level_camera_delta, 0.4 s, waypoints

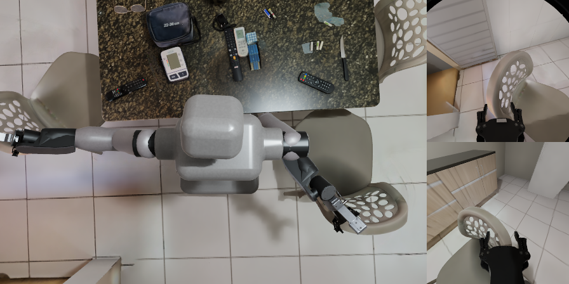R 512 1276 -313, 56 54 -62, -77 6 -64, 70. L -854 1330 8, -62 78 -5, 13 17 98, 69. Camera 1400, -2 100 1, 100 2 0

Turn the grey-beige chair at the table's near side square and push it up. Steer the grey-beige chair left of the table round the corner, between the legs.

R500500500500501500500 L471507485493527487501
